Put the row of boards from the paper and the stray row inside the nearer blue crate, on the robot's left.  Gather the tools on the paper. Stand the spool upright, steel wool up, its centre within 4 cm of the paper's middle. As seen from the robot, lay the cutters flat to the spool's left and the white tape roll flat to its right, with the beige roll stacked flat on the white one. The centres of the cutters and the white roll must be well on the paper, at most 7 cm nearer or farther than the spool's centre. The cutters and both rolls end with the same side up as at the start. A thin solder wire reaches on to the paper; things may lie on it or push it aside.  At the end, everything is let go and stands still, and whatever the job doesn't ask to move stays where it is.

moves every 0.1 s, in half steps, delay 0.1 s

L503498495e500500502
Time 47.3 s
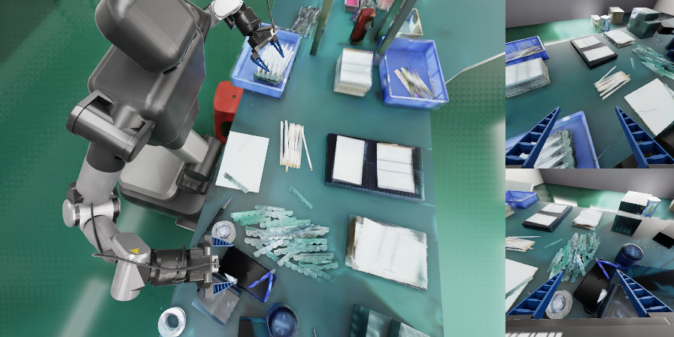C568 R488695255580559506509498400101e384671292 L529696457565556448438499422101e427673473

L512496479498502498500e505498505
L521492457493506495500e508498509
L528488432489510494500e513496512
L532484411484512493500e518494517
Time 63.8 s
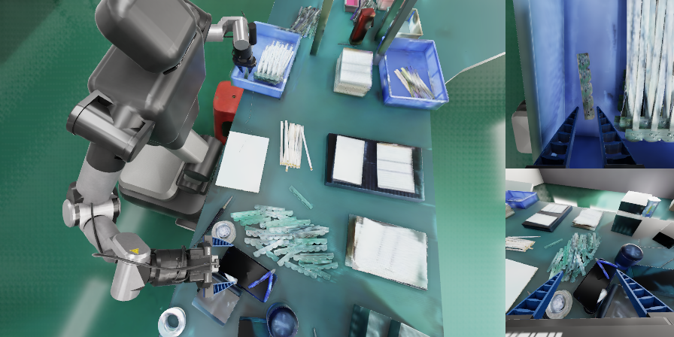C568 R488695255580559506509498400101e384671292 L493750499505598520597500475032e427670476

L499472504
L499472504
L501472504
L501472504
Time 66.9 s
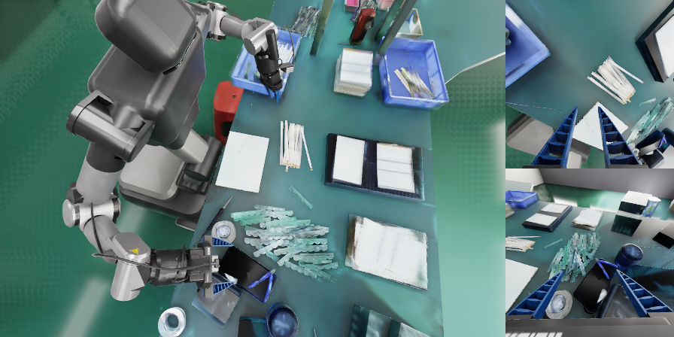C568 R488695255580559506509498400101e384671292 L528720428525595481554470421037e465667484

L539532444492516491500e524528470
L551546415490524490500e537540455
L559556387489534486500e550544440
L562560360491542479500e558544426
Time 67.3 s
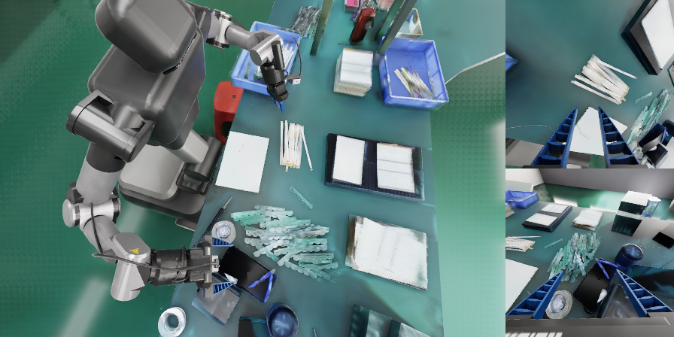C568 R488695255580559506509498400101e384671292 L538729412529591471536461415037e471673476

L555562339496550474500e565540412
L543560321501560469500e569534401
L531554313506566464500e569522393
L519544314511570459500e567510391
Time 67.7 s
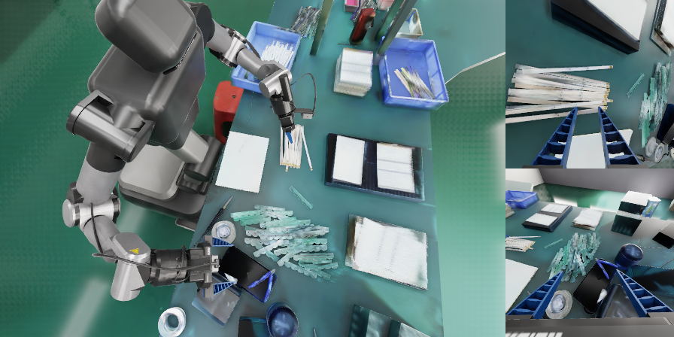C568 R488695255580559506509498400101e384671292 L548742377534584458488460409037e484679457

L508532322517572453500e561500393
L500520338518570451500e549492397
L497512362517564453500e540486410
L495506391516554460500e531484426
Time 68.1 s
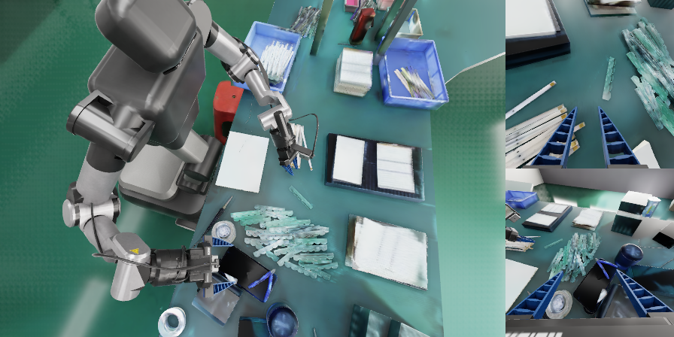C568 R488695255580559506509498400101e384671292 L549747344538577450435484426037e494679438

L495502421514540468500e521486444
L498498451508524480500e511490467
L500500482502510491500e504496489
hold
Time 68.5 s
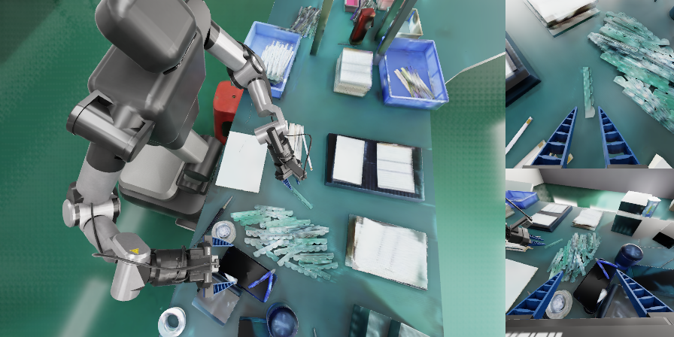C568 R488695255580559506509498400101e384671292 L549747333540574447420500440037e498677429

hold
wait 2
L498508500500498500500
L496514499500494500500
L493518497500492500500
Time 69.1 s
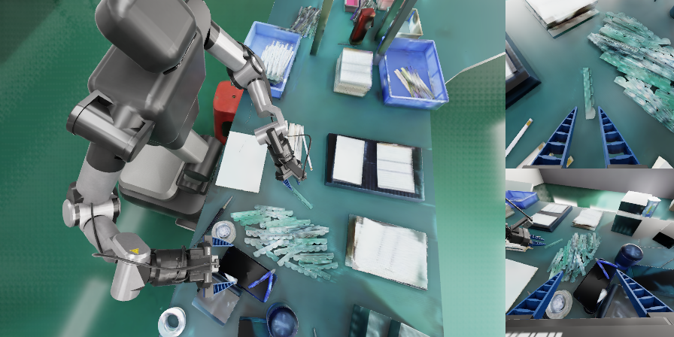C568 R488695255580559506509498400101e384671292 L548749333542574447421500438037e497678428

L496518499500492502500
L498524500
L500524500
L498520500
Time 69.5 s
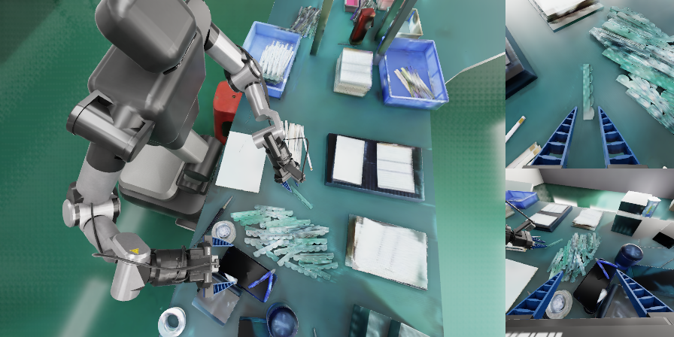C568 R488695255580559506509498400101e384671292 L548753333543574449424500436037e495679426

L496518501
L498518500e508494498
L498516498e510492498
L502510500
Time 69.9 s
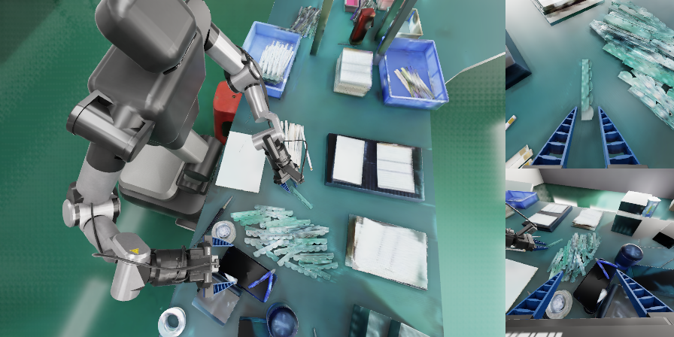C568 R488695255580559506509498400101e384671292 L548756333543575449424500436037e495679425

L502508500
L500506498
L498504500500500500463
L497504503500500500463
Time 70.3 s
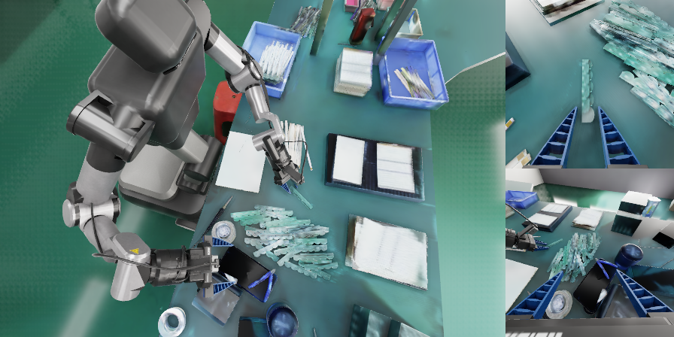C568 R488695255580559506509498400101e384671292 L548757332543574448423500436024e495679424

L499504504500500500476
L499504504500500502479
L499504504500500502479
L499504504502500500479
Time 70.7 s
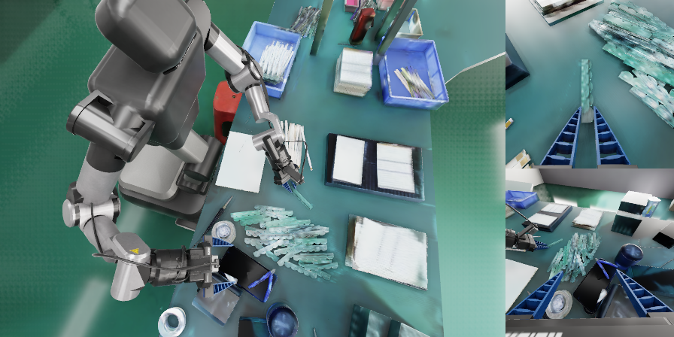C568 R488695255580559506509498400101e384671292 L548757332543574448423499436021e495679424

L499494504
L498484502
L500476500
L501472496
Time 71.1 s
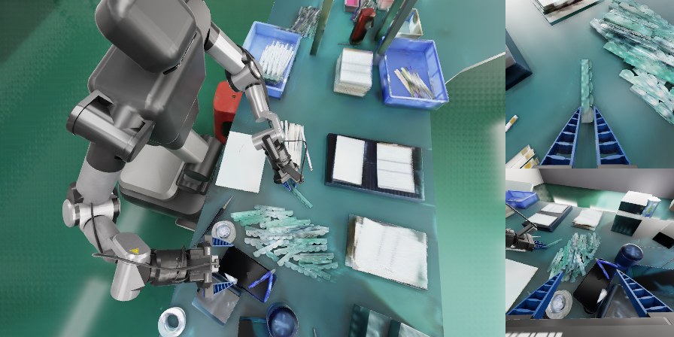C568 R488695255580559506509498400101e384671292 L547755333543575449423501436021e496678426

L503470495e519486510
L503468495e521484510
L503478495
L501490494
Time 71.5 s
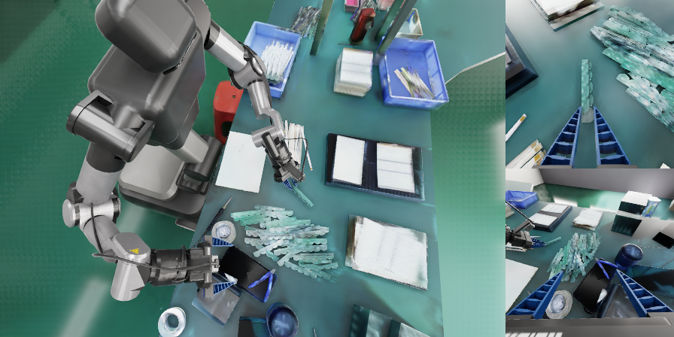C568 R488695255580559506509498400101e384671292 L548751333543575449423500436021e498677427

L501496496
L501494496
L501494496
L501494496
L501496496
L502496498
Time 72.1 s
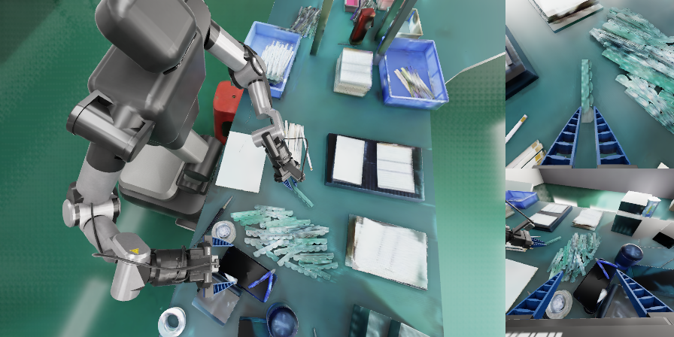C568 R488695255580559506509498400101e384671292 L548750333543575449423500436021e498677427

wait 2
L501498504498496502490e499502504
L499496516496488509490e495504513
L498496537494476520490e490508529
L496490558489464527490e485512544
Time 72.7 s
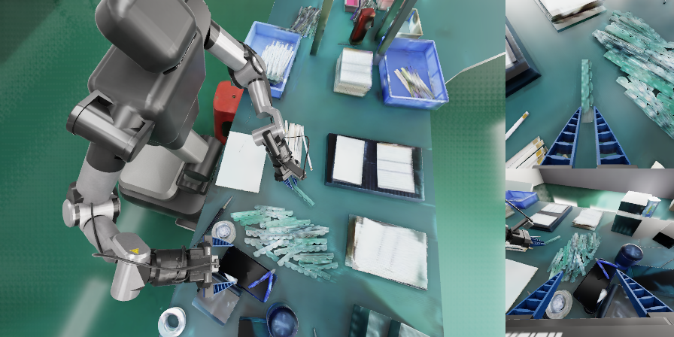C568 R488695255580559506509498400101e384671292 L548749336542576450429493429021e497677431

L498482574486456532490e479514556
L496478593487450536490e475514565
L495468610488444537490e471510572
L492460624488442537490e464508577
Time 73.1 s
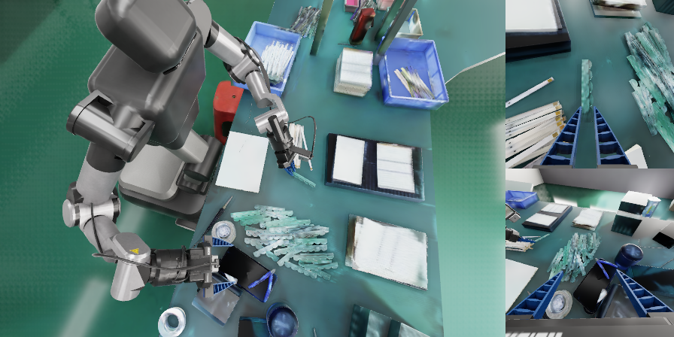C568 R488695255580559506509498400101e384671292 L547744354539582458464471411021e493679443

L488452636489442535490e459504583
L480446645494442530490e455498584
L473442647497446525490e452492582
L464440645500450520490e449486578
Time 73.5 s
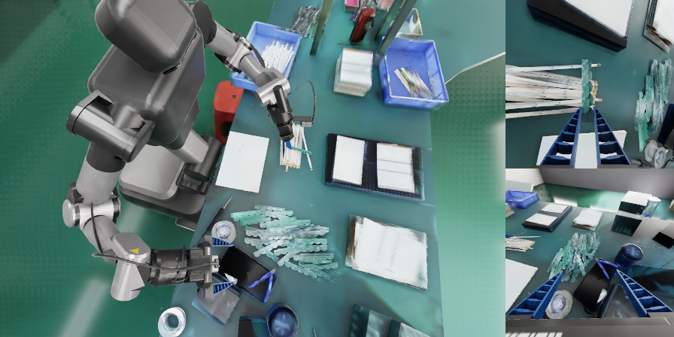C568 R488695255580559506509498400101e384671292 L543732383535588468511463408021e484679459

L457440642503454516490e451480574
L451442633507460513490e453476567
L450448619510464510490e457474558
L453454602511470506490e463476547
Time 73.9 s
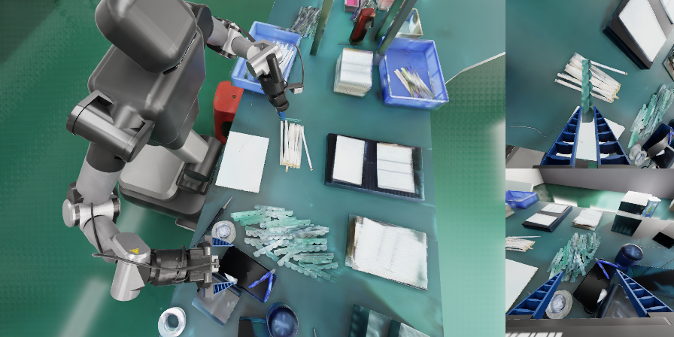C568 R488695255580559506509498400101e384671292 L533720411533593483543469415021e476674473

L459462583511478504490e467478538
L466472561509484502490e475482528
L479484535506492501490e485488517
L491496514e493494508
